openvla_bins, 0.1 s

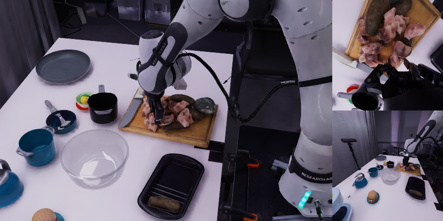R -39 25 1343, 1 76 65, 30 62 -73, 53. Camera 970, 0 -75 -66

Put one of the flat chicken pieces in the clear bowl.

128 129 128 128 128 127 32
